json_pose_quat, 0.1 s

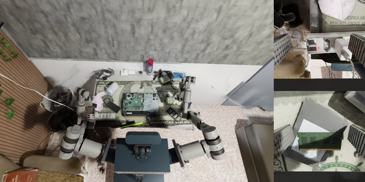R 555 -392 15, 1 -13 -99, -100 0 -1, 79. L 369 442 111, -1 0 -100, 4 -100 0, 81. Camera -162 29 1341, 51 0 -86, 2 -100 1
{"right": {"position": [0.555, -0.392, 0.015], "rotation": [0.044, 0.704, -0.707, 0.048], "gripper": 0.079}, "left": {"position": [0.369, 0.442, 0.111], "rotation": [0.001, -1.000, -0.018, 0.005], "gripper": 0.081}}

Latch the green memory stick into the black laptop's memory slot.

{"right": {"position": [0.554, -0.391, 0.015], "rotation": [0.044, 0.704, -0.707, 0.049], "gripper": 0.074}}
